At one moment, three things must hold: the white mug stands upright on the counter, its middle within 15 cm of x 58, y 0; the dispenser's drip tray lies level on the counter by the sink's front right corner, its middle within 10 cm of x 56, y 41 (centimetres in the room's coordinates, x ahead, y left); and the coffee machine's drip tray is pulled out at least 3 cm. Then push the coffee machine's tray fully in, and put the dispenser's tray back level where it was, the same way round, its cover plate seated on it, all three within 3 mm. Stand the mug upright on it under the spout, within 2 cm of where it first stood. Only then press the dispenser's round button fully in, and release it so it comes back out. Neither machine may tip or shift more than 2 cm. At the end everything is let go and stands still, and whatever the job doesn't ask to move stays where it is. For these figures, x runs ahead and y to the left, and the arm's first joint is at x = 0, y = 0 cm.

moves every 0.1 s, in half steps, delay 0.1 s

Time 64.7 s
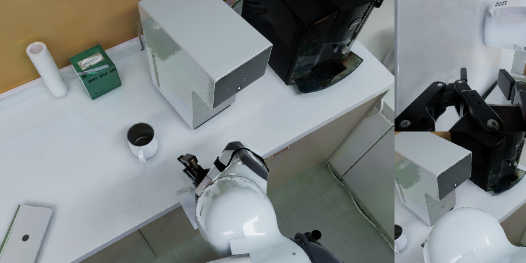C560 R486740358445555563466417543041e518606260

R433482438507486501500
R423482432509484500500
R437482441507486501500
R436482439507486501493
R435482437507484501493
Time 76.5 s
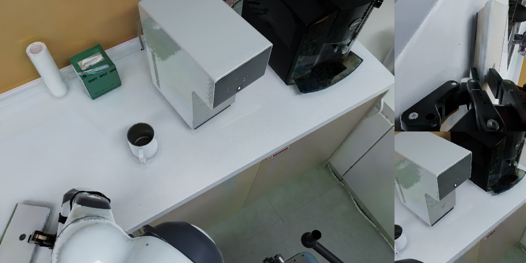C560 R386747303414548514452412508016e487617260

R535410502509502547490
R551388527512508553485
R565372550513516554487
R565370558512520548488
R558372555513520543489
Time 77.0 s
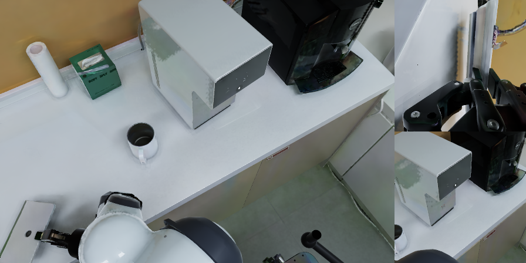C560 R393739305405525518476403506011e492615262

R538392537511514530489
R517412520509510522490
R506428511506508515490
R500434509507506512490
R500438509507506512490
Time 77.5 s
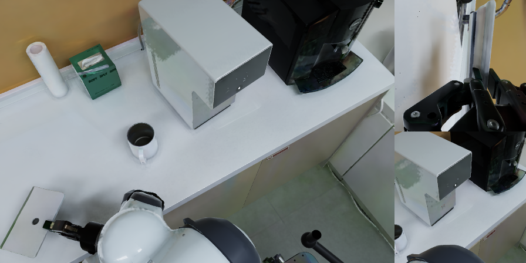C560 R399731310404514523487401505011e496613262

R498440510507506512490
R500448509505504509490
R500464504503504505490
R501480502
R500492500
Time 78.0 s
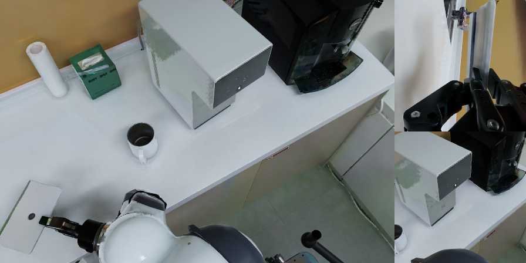C560 R399724311404509526492400502011e498611259

hold
R498508501
R499508503
R497506504
R496506502
R496506502
R496506502
R496506502
R496504502
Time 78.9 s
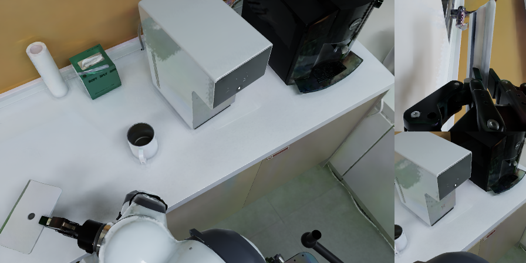C560 R400723311404508526492400502011e499610258

R496504502
R496502505
R496500505
R497500504
hold
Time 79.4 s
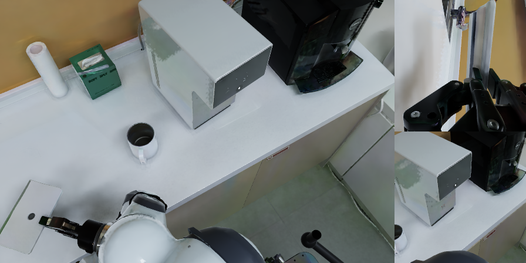C560 R399724311404508526492400503011e498610258

hold
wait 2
R528494510500502500490
R556488520500506500490
R581482529501510502490
R599474529501512502490
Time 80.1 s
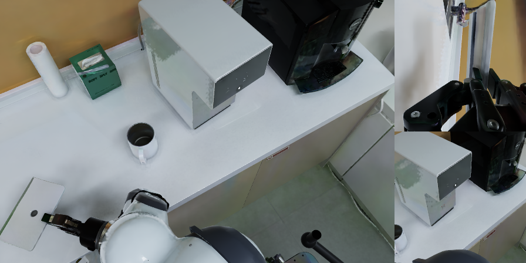C560 R402724314404508528492400503011e499610259

R608466524501512502490
R584464510501508502490
R582460506501508502490
R584460505502508504490
R594460511502510504490
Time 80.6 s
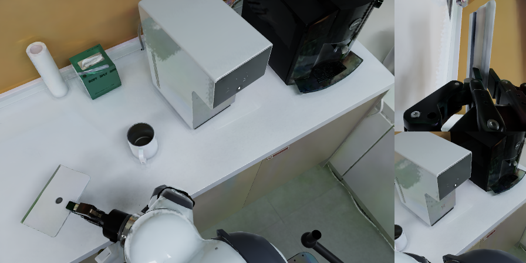C560 R417722321407508536493400504011e505608257

R581466507501508502490
R584468510501512502490
R584470510502514504490
R593470514502516504490
R579474508502514504490
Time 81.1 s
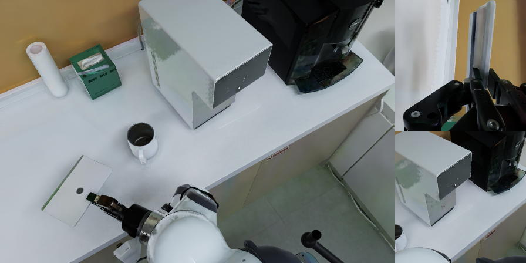C560 R430719326410507543494400504011e510605254

R583480511504518503490
R584484514505524504490
R592488519505530504490
R598486527504532503490
R598484532504530500490
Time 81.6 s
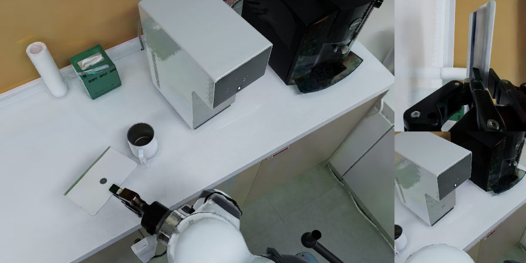C560 R445719332417506555497400506011e514604253

R600478535506526499490
R578478524506520499490
R577476525505518497490
R577474525503516496490
R584474530502516495490
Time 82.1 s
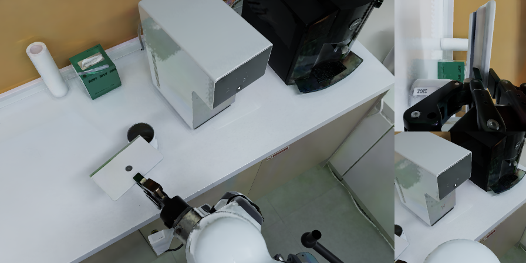C560 R460717340425505566498400506011e517603252

R570478522500512496490
R573478523499512494490
R574480524496512493490
R582478531494514494490
R566480526495510496490
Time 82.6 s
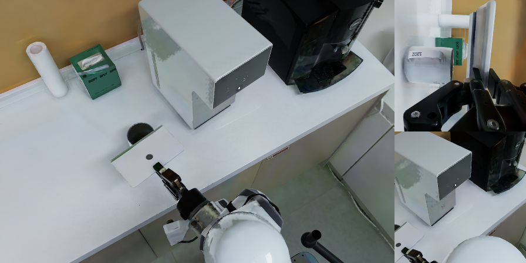C560 R473715347432506573497400505011e521602250

R568478530495510496490
R571482532494510494490
R580482539494512494490
R566484531495510496490
R569490532495510496490
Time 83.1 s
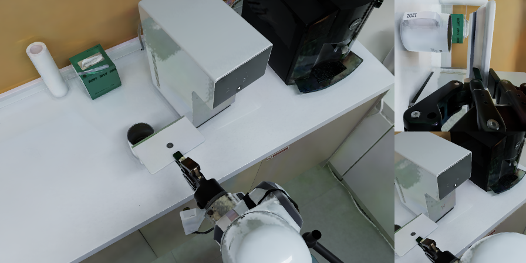C560 R486712355439508579496400507011e524602248

R571496532494508494490
R581502538493508495490
R566504531493506495490
R567520532493504495490
R565534533492502493490
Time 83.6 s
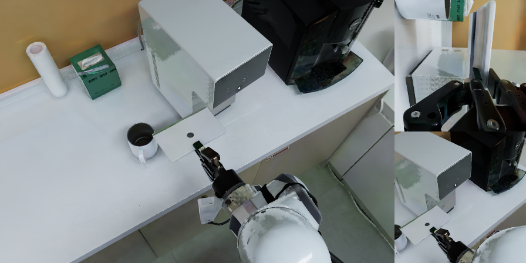C560 R499711361444510582495400509011e527602249

R575546539492502493490
R561542534493500495490
R562548535493498495490
R562550535494498497490
R569552541494496497490
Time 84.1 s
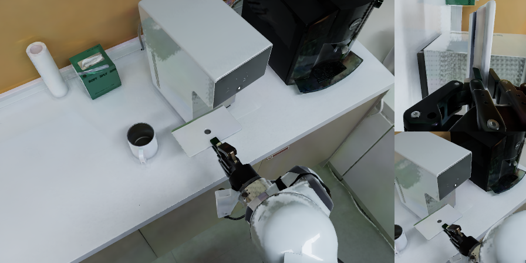C560 R510716366446514583492401512011e528604255

R555544532
R559546534
R560548536495496498490
R568552539495496498490
R555542532
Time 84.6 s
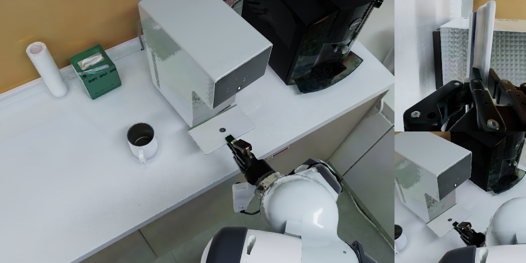C560 R523724373446518582490402515011e529609266

R543550534491494496490
R528556532487492493490
R521556532486492491490
R516546526488494490490
R509540525488494490490
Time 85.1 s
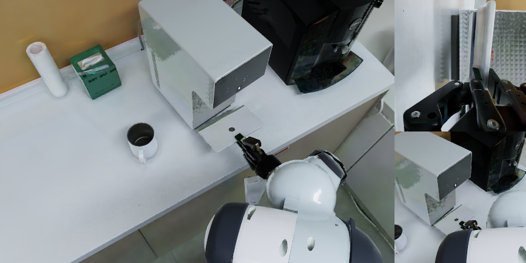C560 R529733378444524579487403520011e530615275

R501534524489496492490
R496530522487496493490
R492526520489496492490
R490522519490496494490
R488516520494498497490
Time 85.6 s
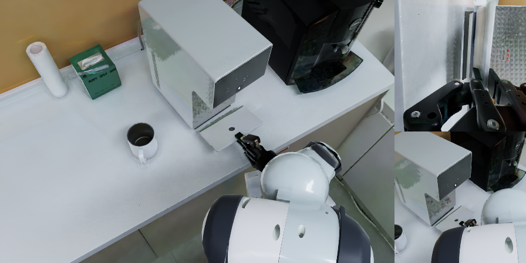C560 R530738382443529577483404524011e529618279

R487512518495498498490
R487510518
R491510516
R495508512
R498506510
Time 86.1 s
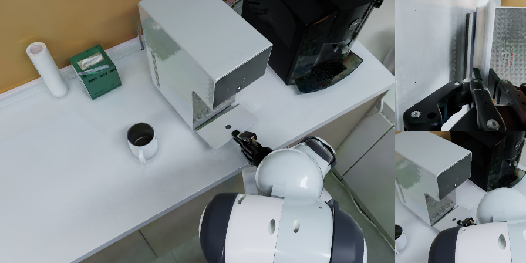C560 R528739384442530576482405524011e529620281

R499506507
R500504504
R500504504
R500504504
R500502504
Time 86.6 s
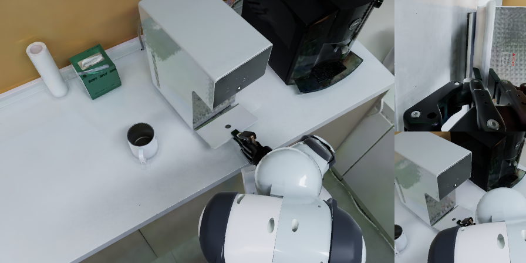C560 R527740385442531575482405525011e528620281

hold
hold
hold
hold
hold
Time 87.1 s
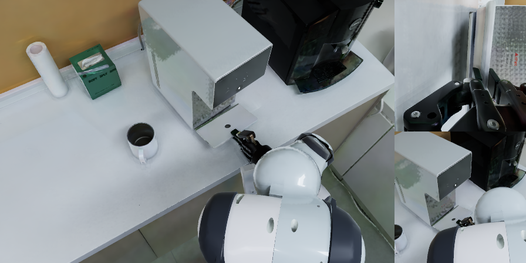C560 R527740386443532575481405526011e528620281

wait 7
R493502504502504499490
R487506509502508499490
R485510515502508499490
R483514516
R488518511497502495514
R489518513495500491500
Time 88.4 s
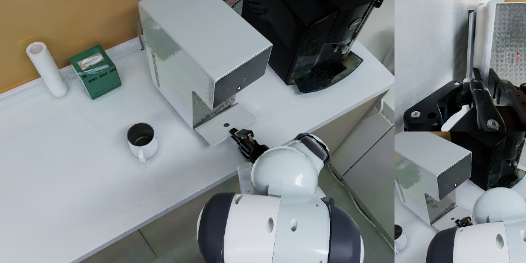C560 R526740387445532577484405527011e528620281

R489524510491498487510
R494528506485498485500
R496530500483496484500
R496530497481494485500
R498526496482494487500
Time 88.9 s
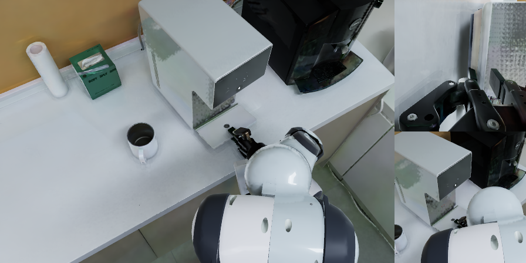C560 R526744388447540575478408533021e526620282

R501526493482494487500
R501526493482494487500
R501524493485496488500
R502518495491496491500
R500512496494496494500
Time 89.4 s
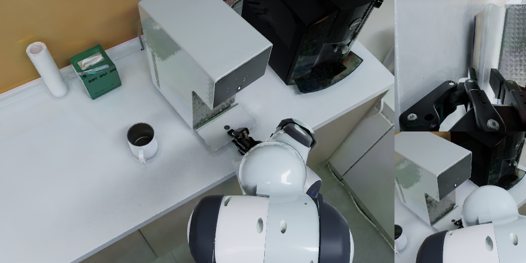C560 R526747388448550570471413541021e525620282

R502510495495496496500
R500510496495498496500
R500510496495498496500
R500508496
R499508498
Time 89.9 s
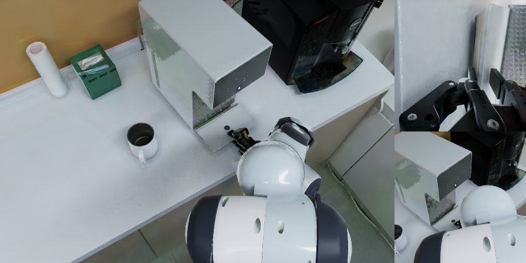C560 R526747387449552569470414542021e524620282

R499506498
R500506500
R500506500
R500504500
R500504500
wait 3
R495504507
R490506512
R483506516
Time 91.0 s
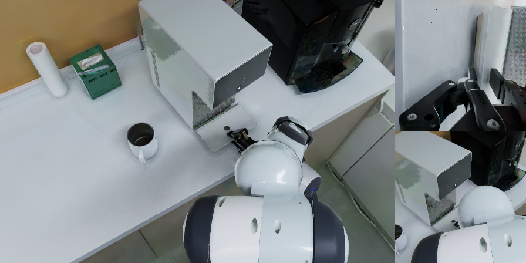C560 R526748387449553568469415542021e523621282

R478506514
R474506511
R469506510
R467506511
R464506510
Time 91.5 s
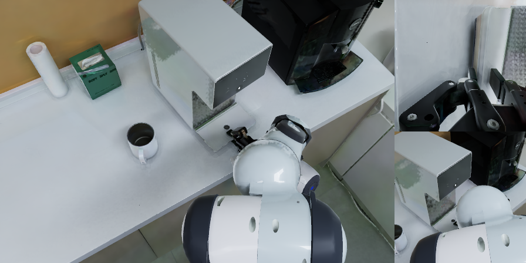C560 R525748388449553568468415542021e523621282

R470506516
R477506521
R473506526
R468506530
R464506535
